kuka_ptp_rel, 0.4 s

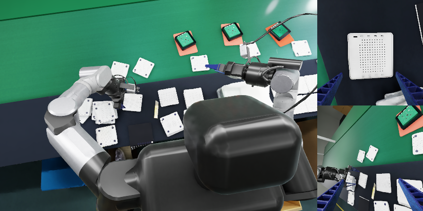R joints -8 -32 -21 -123 -77 81 -65, 393 -199 268, 58 63 -52, 5 -66 -75, 103. L joints -69 55 -86 -64 -67 -59 -1, 384 228 45, -16 -31 -94, -96 26 8, 103. Camera 74 106 1022, 24 -5 -97, -17 -99 1

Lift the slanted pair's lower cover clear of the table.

R: PTP_REL {A1 0.06, A2 -0.15, A3 -0.02, A4 0.11, A5 -0.25, A6 -0.21, A7 -0.17}
L: PTP_REL {A1 1.00, A2 -0.58, A3 0.21, A4 1.44, A5 0.58, A6 0.45, A7 1.37}
L: GRIP(103.4)
